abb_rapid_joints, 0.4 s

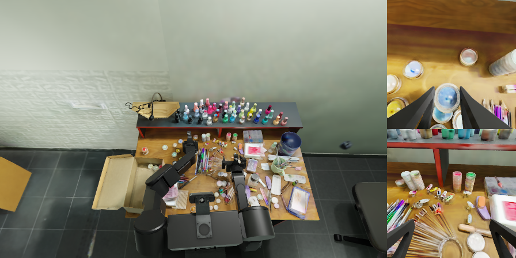R joints 4 5 -1 -104 -5 0 32, 447 -225 124, 93 1 -37, 1 -100 -1, 99. L joints 45 -4 -64 60 50 48 -35, 599 32 64, 69 0 -73, 1 -100 1, 32. Camera -109 28 1403, 52 -2 -85, -6 -100 -2
T_ROB_R: MoveAbsJ [3.7,4.6,-0.8,-104.3,-5.1,0.0,32.1], vmax, fine, tool0;
T_ROB_R: g_MoveTo 99.2;
T_ROB_L: MoveAbsJ [44.6,-3.7,-63.5,59.7,50.0,47.8,-35.3], vmax, fine, tool0;
T_ROB_L: g_MoveTo 32.5;

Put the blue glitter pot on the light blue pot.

T_ROB_L: MoveAbsJ [44.6,-4.8,-63.8,60.7,49.4,47.7,-35.3], vmax, fine, tool0;
T_ROB_L: g_MoveTo 19.9;
